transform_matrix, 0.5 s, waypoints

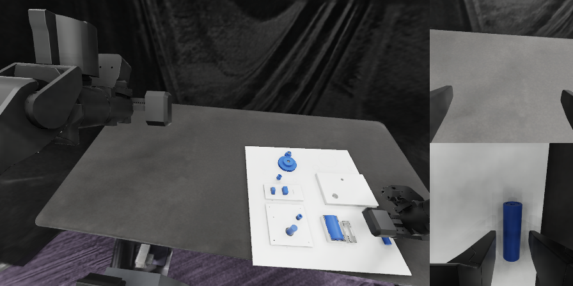R 216 -401 32, 0 0 -100, 3 -100 0, 26. L 352 241 290, 79 -2 -62, -1 -100 2, 86. Camera 43 40 553, 64 7 -77, 10 -99 0
right matrix: 0.999 0.034 -0.003 0.216 0.034 -0.999 -0.003 -0.401 -0.003 0.002 -1.000 0.032; gripper: 0.026
left matrix: 0.619 -0.012 0.785 0.352 0.010 -1.000 -0.024 0.241 0.785 0.023 -0.619 0.290; gripper: 0.086

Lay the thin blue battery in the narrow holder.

right matrix: 0.999 0.035 -0.005 0.217 0.035 -0.999 -0.004 -0.401 -0.005 0.003 -1.000 0.026; gripper: 0.000
left matrix: 0.618 -0.013 0.786 0.352 0.009 -1.000 -0.023 0.241 0.786 0.022 -0.618 0.290
